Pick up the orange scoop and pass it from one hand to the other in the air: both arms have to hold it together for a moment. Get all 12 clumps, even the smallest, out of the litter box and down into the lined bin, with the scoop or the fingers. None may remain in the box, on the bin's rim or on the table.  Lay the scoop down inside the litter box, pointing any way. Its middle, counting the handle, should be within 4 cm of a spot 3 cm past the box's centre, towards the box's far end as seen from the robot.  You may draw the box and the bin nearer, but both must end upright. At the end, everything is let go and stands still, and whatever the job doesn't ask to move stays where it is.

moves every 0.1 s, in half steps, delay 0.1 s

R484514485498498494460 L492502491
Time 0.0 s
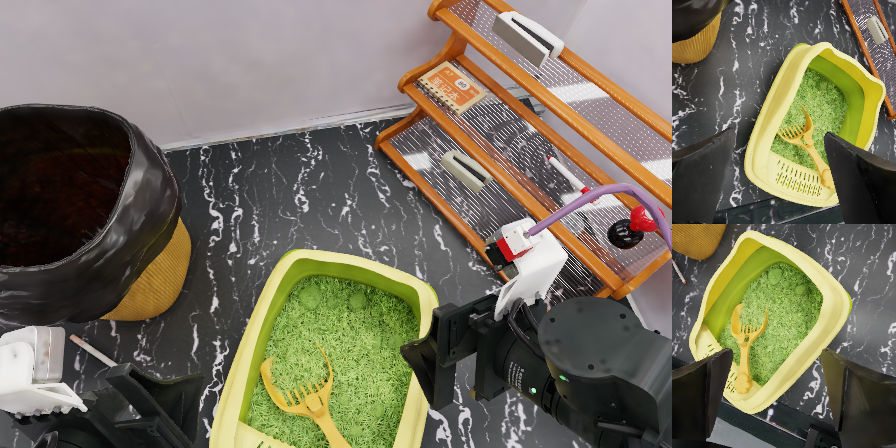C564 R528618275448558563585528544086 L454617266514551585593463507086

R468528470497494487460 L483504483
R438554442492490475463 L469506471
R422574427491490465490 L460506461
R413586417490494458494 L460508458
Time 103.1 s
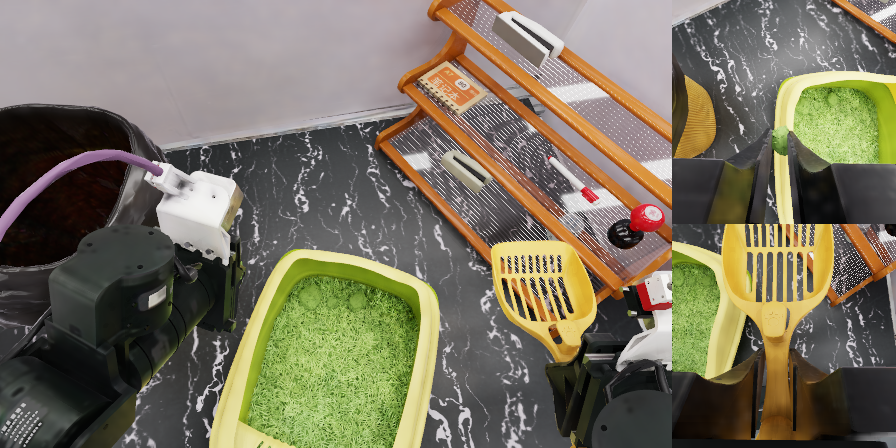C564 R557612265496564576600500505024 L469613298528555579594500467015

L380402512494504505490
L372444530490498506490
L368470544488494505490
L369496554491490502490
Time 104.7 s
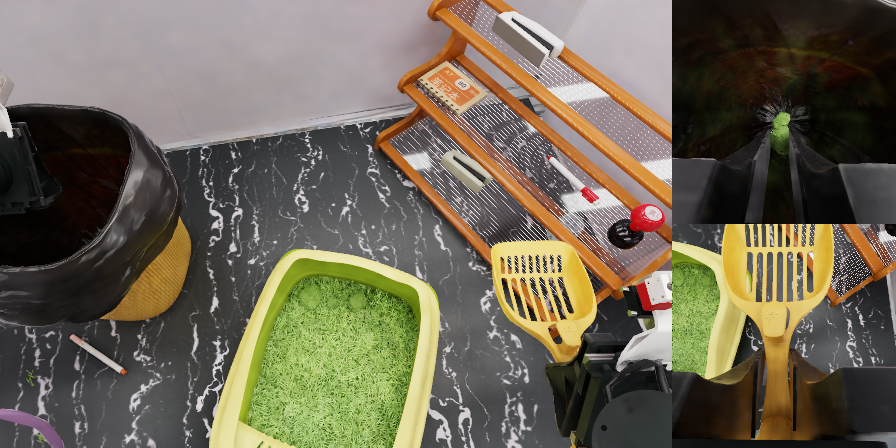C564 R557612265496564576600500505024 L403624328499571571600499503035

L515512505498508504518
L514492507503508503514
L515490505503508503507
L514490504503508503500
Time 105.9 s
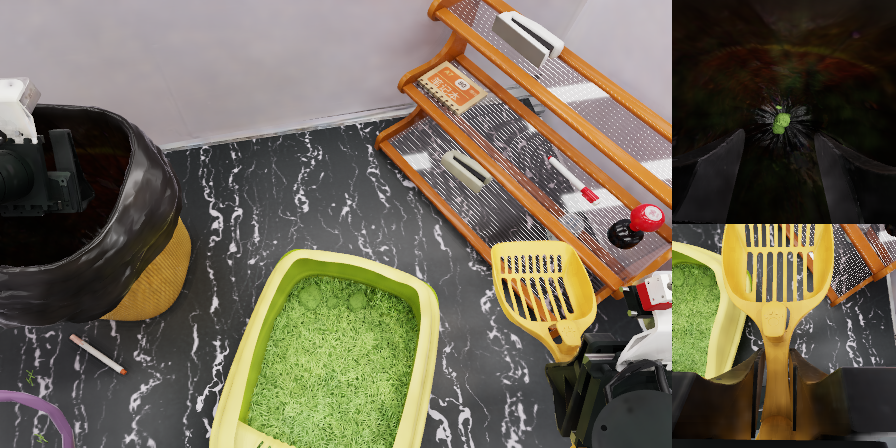C564 R557612265496564576600500505024 L405628330499572569600501500068

L502496496
L500494494
L499492496
L499492496
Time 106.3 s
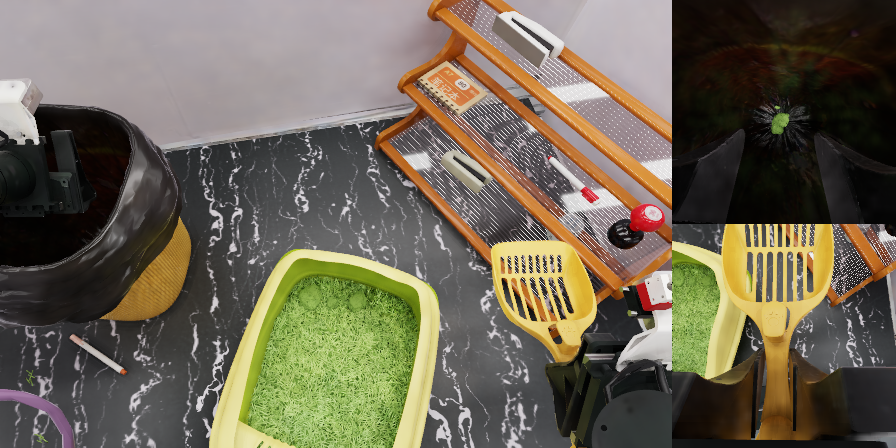C564 R557612265496564576600500505024 L405629330500572569600500499068

L499490496
L499490496
L500490497
L499492498
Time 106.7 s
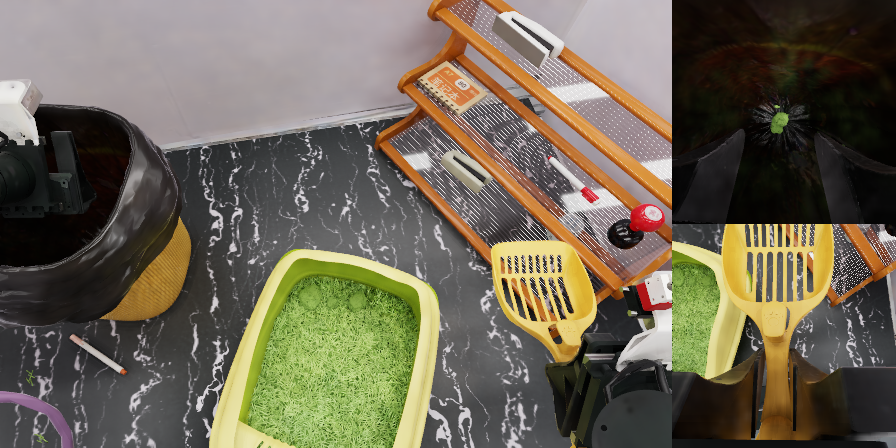C564 R557612265496564576600500505024 L406629329500572569600500499068

hold
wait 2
L498474501504500499500
L497446500511500501500
L493398498521498500500
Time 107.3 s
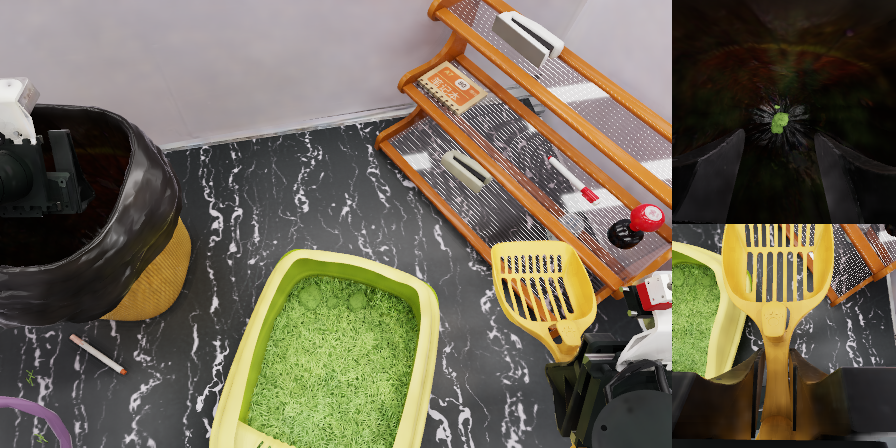C564 R557612265496564576600500505024 L406626330500570571600501499068

L492362494531498499500
L503352479531502499500
L513360467529504496500
L550400445517510495500
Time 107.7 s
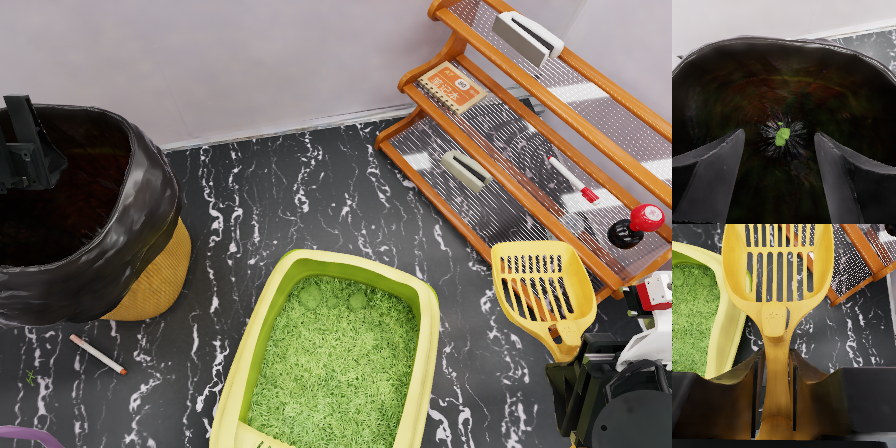C564 R557612265496564576600500505024 L405607331500558581600503498068

L581434431506518495500
L617470412496524495500
L648490407490532495500
L663510404486536496500
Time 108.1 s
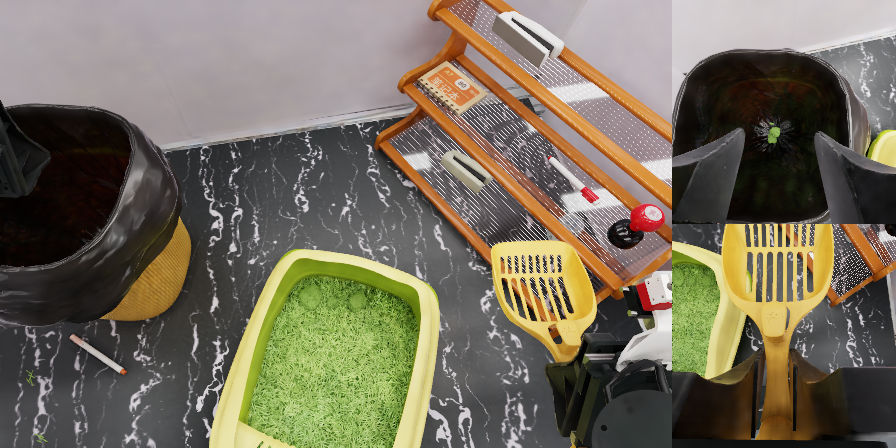C564 R557612265496564576600500505024 L419593318509552585599503488068

L659514405486536499500
L653538413487532501500
L651558420489528502500
L641590442494520502500
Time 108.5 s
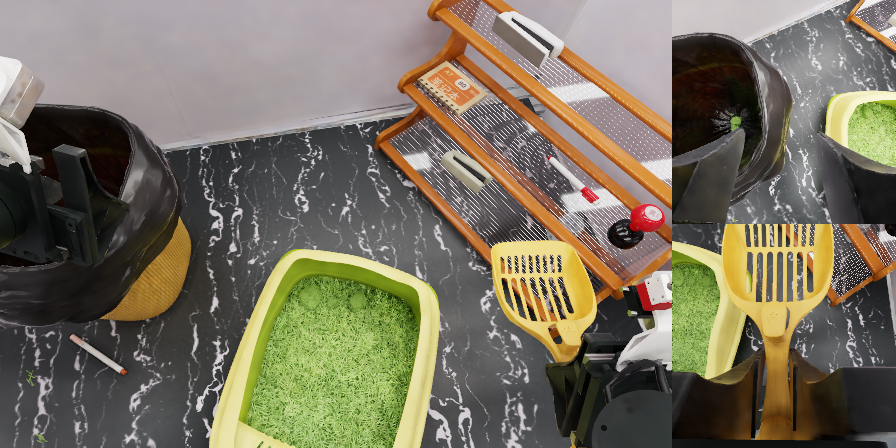C564 R557612265496564576600500505024 L443593304525554580595502469068

L632598469503514503500
L619612496513506502500
L612614516520502501500
L610616525524500500500
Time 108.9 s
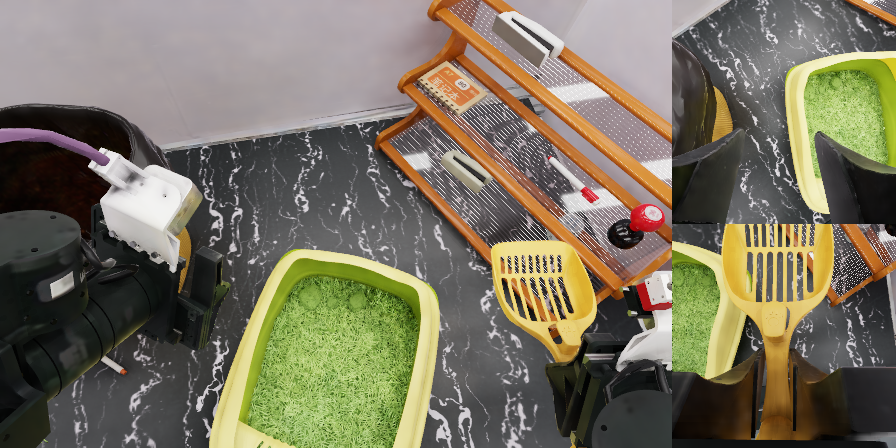C564 R557612265496564576600500505024 L466611292536558573589503454068

L611610530528500499500
L611606535531500496500
L612606540533500495500
L610618549530500495500
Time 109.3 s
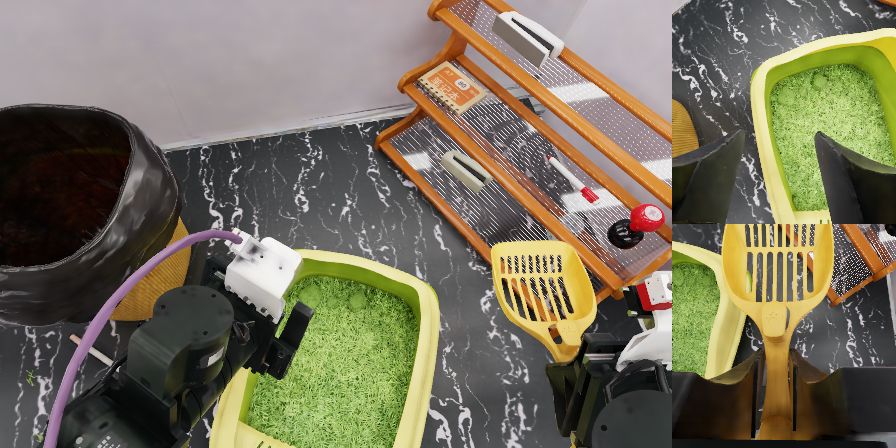C564 R557612265496564576600500505024 L486634290541553575584510447068

L607634555527500497500
L597640559524502497500
L588636561524502497500
L569620567523500496500
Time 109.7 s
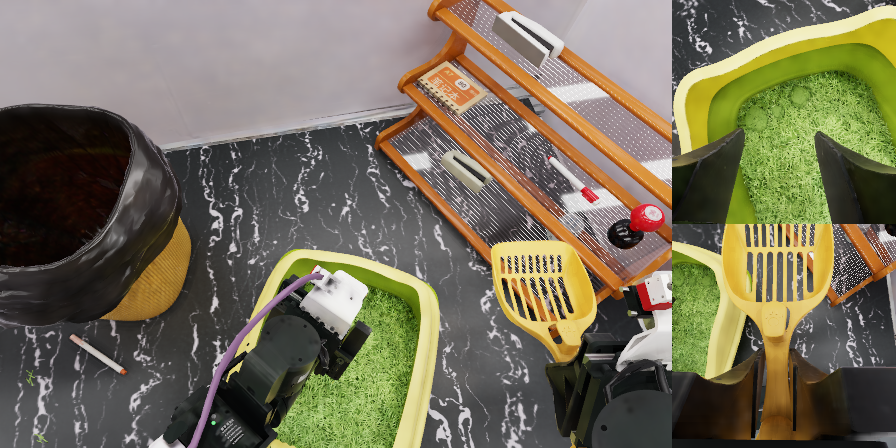C564 R557612265496564576600500505024 L501658295544549575581514444068

L555608569520498496500
L537584560517496495500
L528564553514496495500
L522538550514496495500
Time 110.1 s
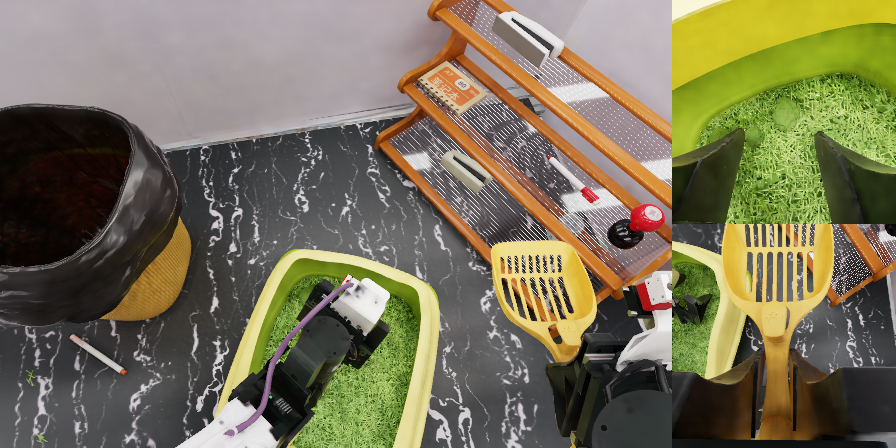C564 R557612265496564576600500505024 L506675300545547576581516443068

L521524548514496495500
L516516536510496496500
L508514525507496499500
L503512519504496502500
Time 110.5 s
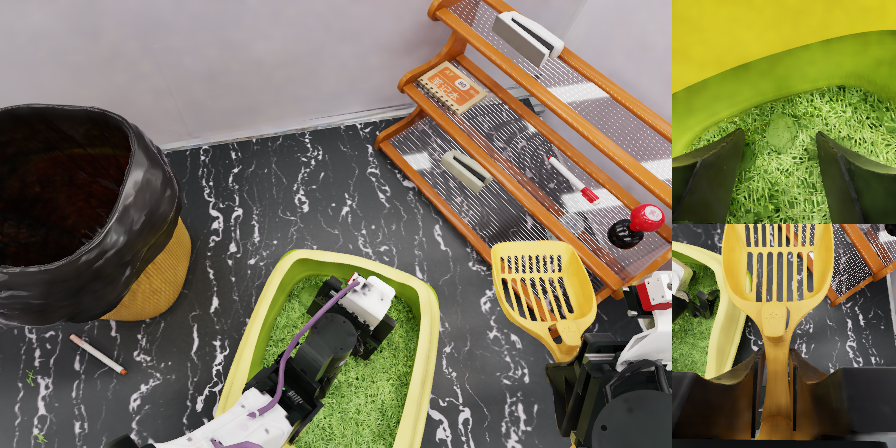C564 R557612265496564576600500505024 L510678304546542578581516444068

L502512517504496502500
L500514516
L499516514
L498516513
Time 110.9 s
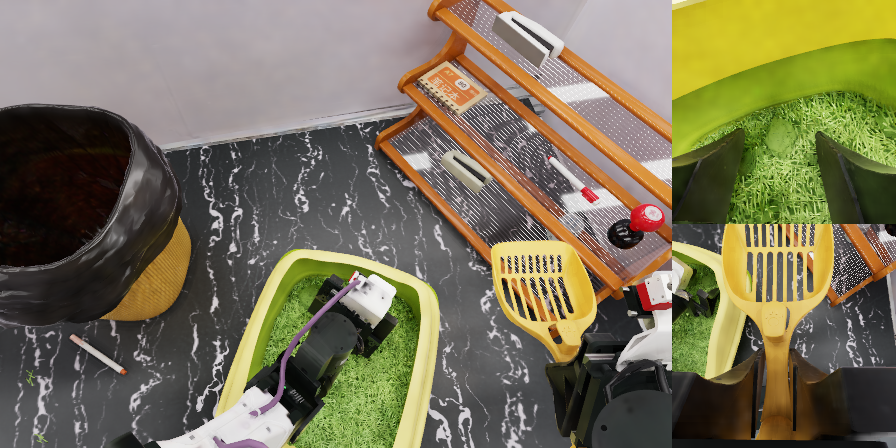C564 R557612265496564576600500505024 L510678305546541579581517444068

L497512508
L497504505
L497500503
hold
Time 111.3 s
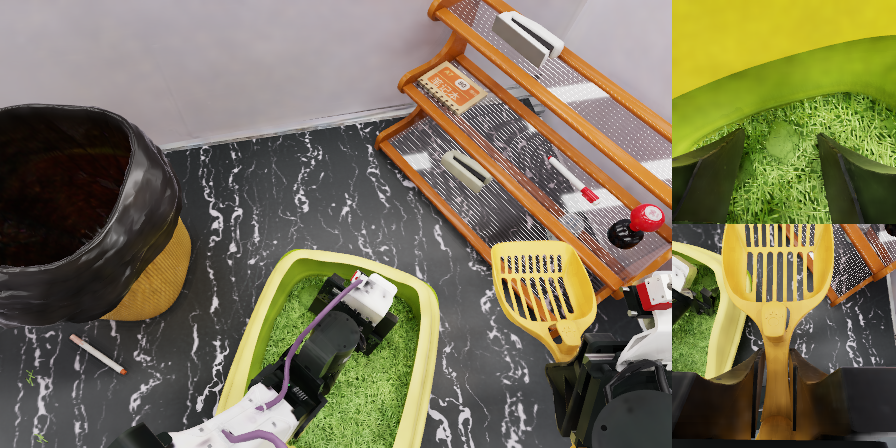C564 R557612265496564576600500505024 L510679306545541580582518445068

hold
hold
L499502498500500500460
L500502500500500500460
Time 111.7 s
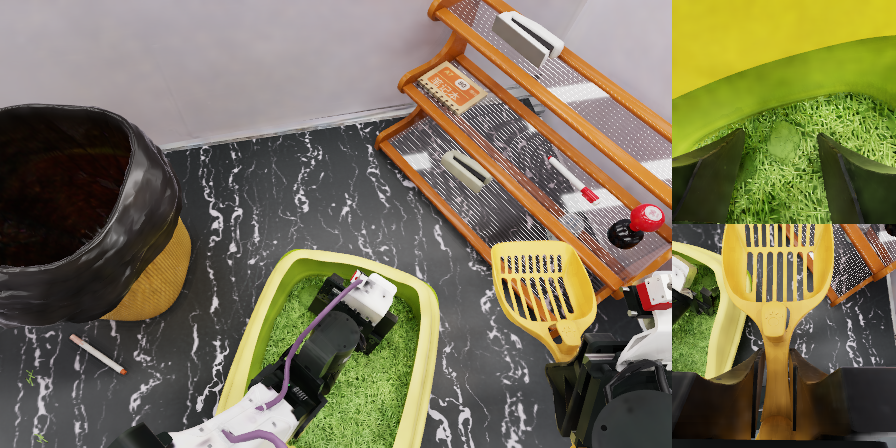C564 R557612265496564576600500505024 L510679306544541580582518445063

L499502498500500500460
L499502498500500500469
L499502498500500500473
L499502498500500500477
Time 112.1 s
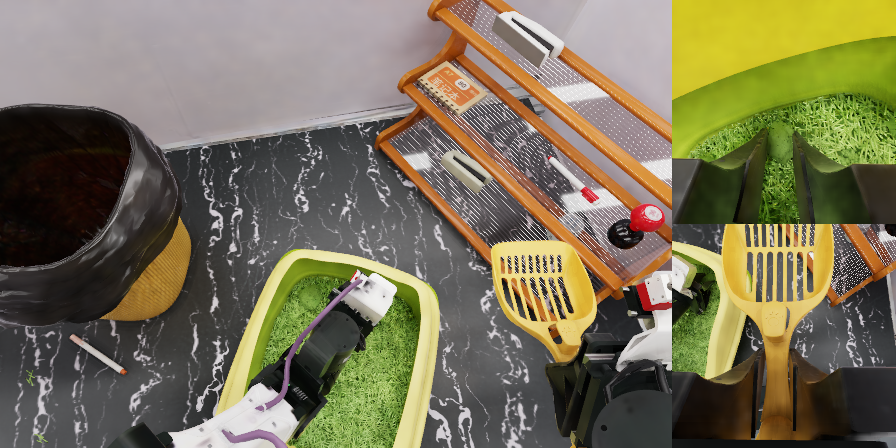C564 R557612265496564576600500505024 L510679307544541580582518445024

L499502498500500500477
L499502498498500501477
hold
L499504498
L499504498
L499504498
L499504498
L499504498
L499504498
L499504498
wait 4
L492478488
L487452477
L473408457
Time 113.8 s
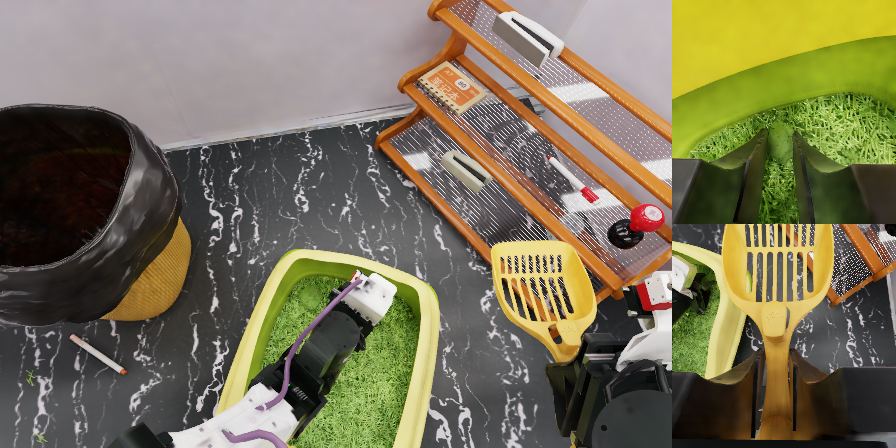C564 R557612265496564576600500505024 L510679306544541580582518445024

L461366441499498498490
L446326441499496493490
L430314447495492491490
L410336452486488493490
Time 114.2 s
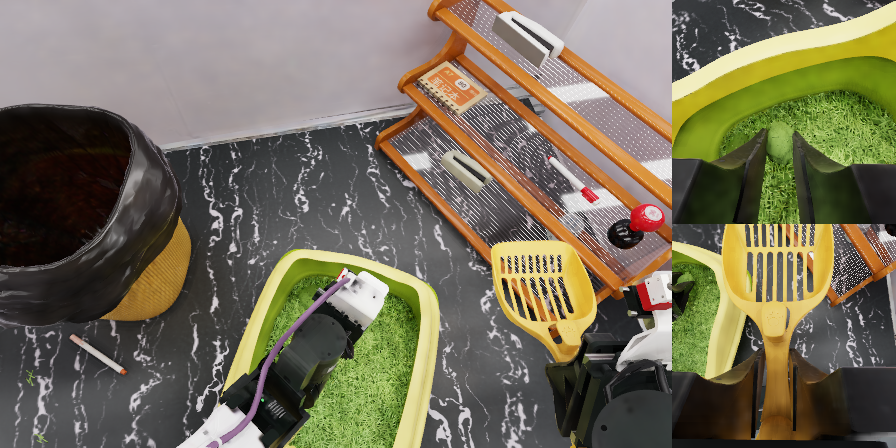C564 R557612265496564576600500505024 L504660301543541580582518446024

L396360458479486497490
L389370470475486498490
L388374473473488497490
L386376473472490495490
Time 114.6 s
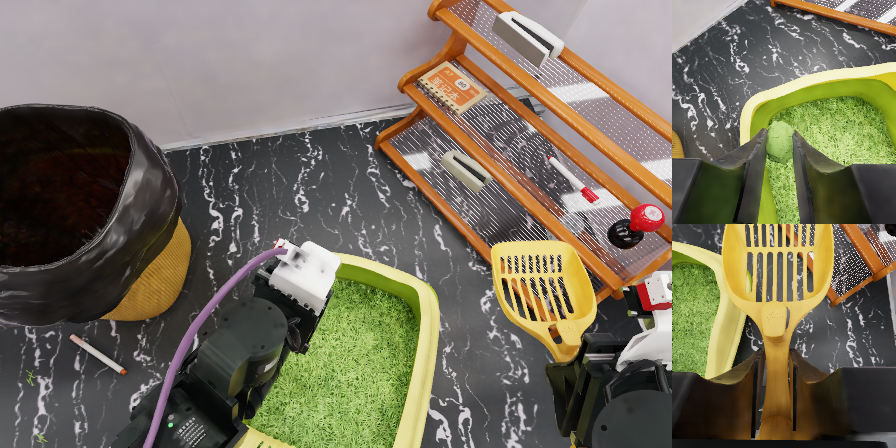C564 R557612265496564576600500505024 L488634299537542583587515454024

L384378474472492493490
L385382476472494493490
L388384473472494493490
L385396481475494493490
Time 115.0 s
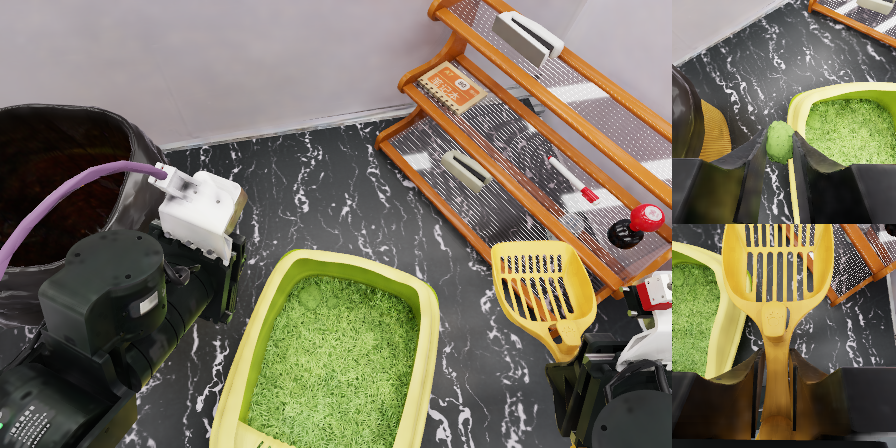C564 R557612265496564576600500505024 L465608301529548583593508464024

L383414494475494496490
L376460519473490497490
L372488536476488497490
L372514551482484495490
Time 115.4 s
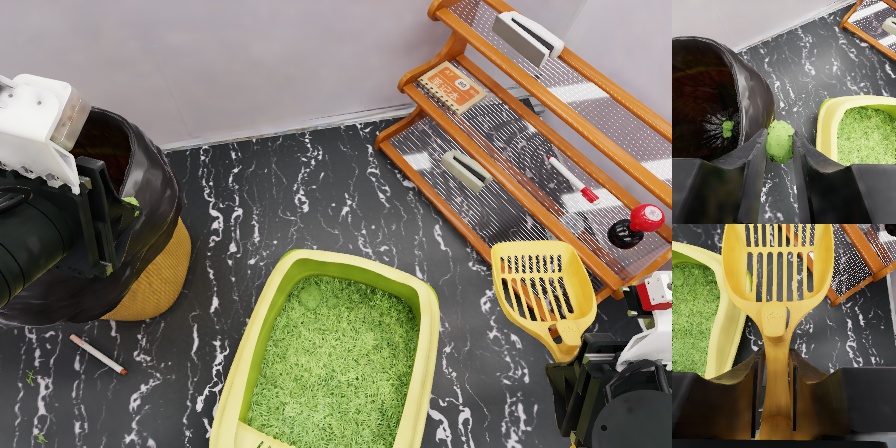C564 R557612265496564576600500505024 L442592307519551584597504476024

L373522564490482495490
L375518576499482496490
L377510584505480496490
L394516580505482496490
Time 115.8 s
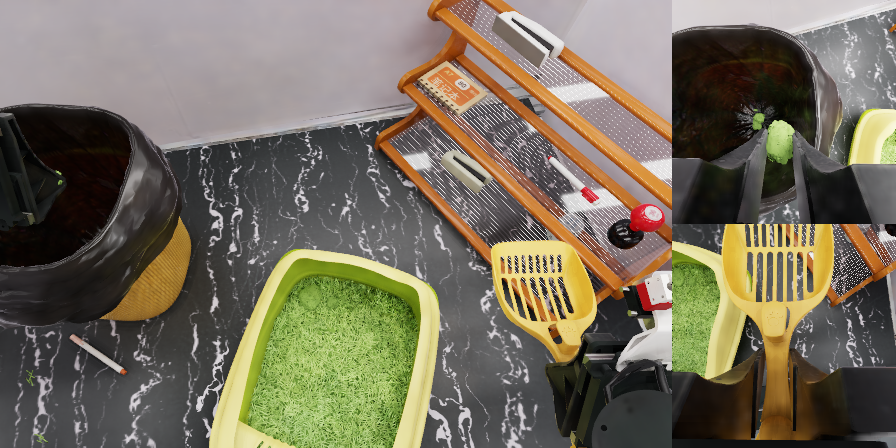C564 R557612265496564576600500505024 L420596317508556583599502489024

L410528571502486496490
L449564551492492497490
L475590538483496496490
L500614524476500497490
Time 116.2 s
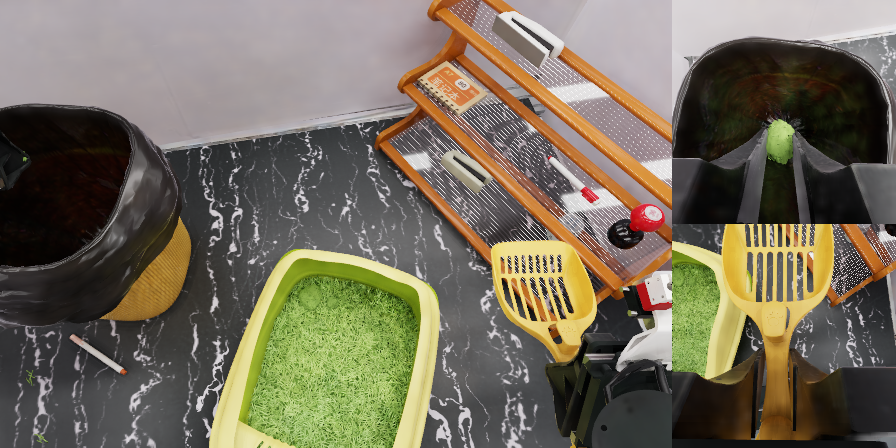C564 R557612265496564576600500505024 L404607327499560580600501500024

L507630520472502498490
L510616518476502500527
L513594518482502500527
L515548517494504502525
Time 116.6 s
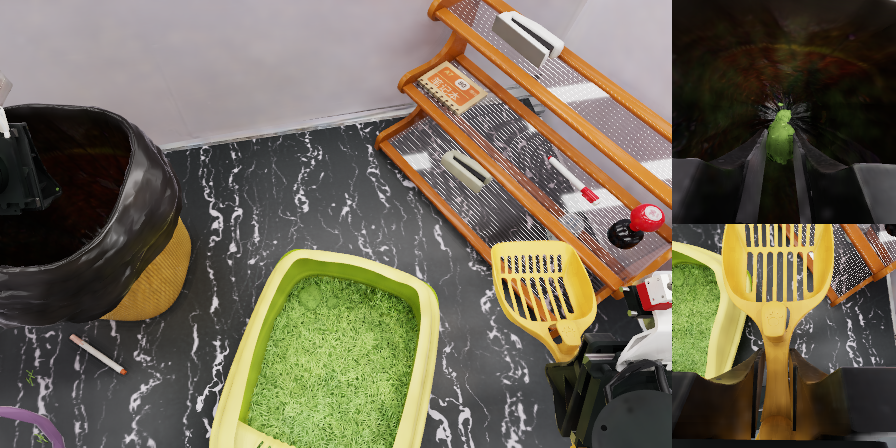C564 R557612265496564576600500505024 L403624327499572570600499502036

L516516515
L515500514506504500500
L513498512506504500500
L514498509506504500500
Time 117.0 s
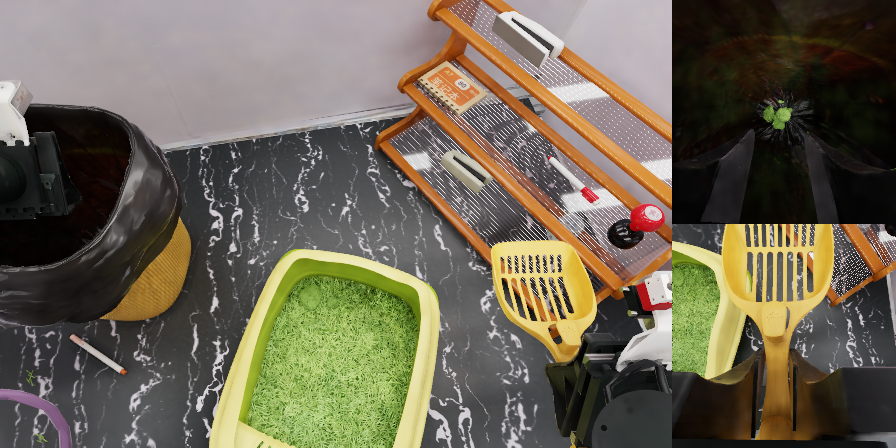C564 R557612265496564576600500505024 L403628328499574567600500502050

L514498509506504500500
L512498508
L510490505
L505486503
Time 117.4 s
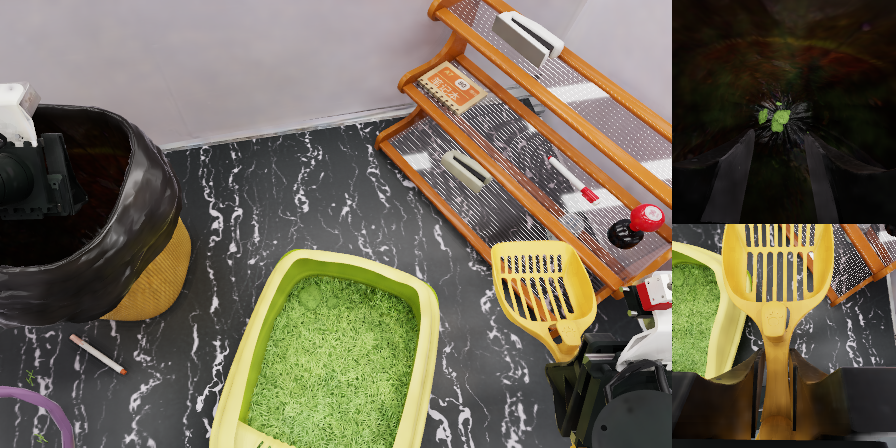C564 R557612265496564576600500505024 L405630329499573568600500501050

L503488500
L502490496
L502490496
L502492496
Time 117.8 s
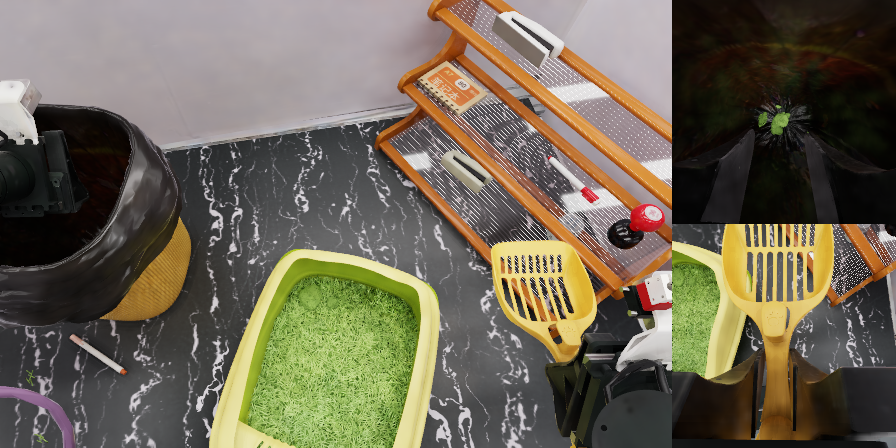C564 R557612265496564576600500505024 L405629330499573569600501501050

L502490496
L502490496
L502490496
L502494496
L502498496
L500502497
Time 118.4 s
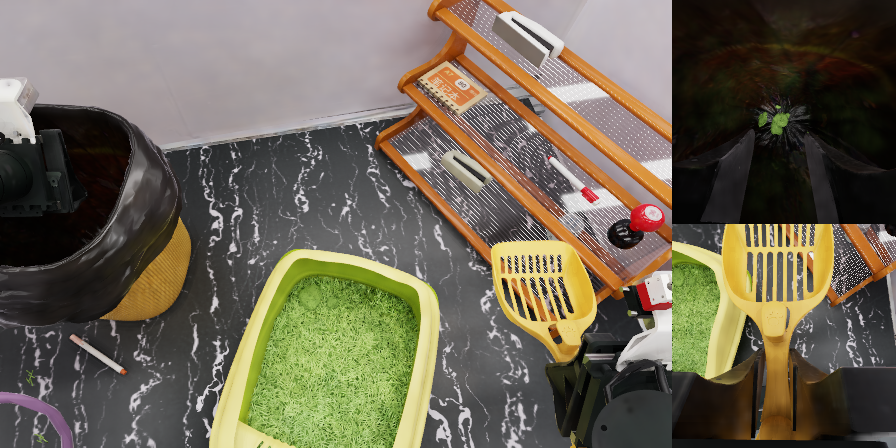C564 R557612265496564576600500505024 L405628329499572570600501500050

L500504500
L500506500
L500506500
L500506500
L500506500
L500506500
L497478500504500499491
L496452498510500499491
L492402497521500500493
